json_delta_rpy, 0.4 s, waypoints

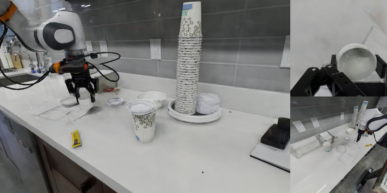R 521 55 82, 2 0 -100, -47 88 -1, 64. Camera 134 -579 341, 74 58 -34, 60 -80 -5

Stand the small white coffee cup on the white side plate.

{"arm": {"position": {"x": 45.7, "y": 180.2, "z": 0.8}, "rotation": {"roll": 0.3, "pitch": 1.7, "yaw": 6.4}, "grip": 0.28}}
